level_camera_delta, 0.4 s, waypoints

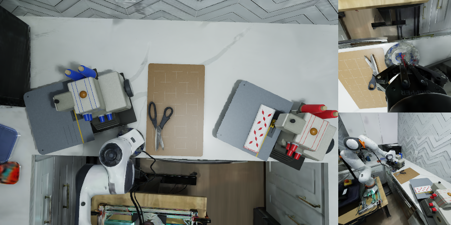R -172 1094 -102, 0 100 0, -99 0 16, 7. Camera 1147, 0 100 3, 100 0 0

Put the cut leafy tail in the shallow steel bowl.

R499502503500500500493
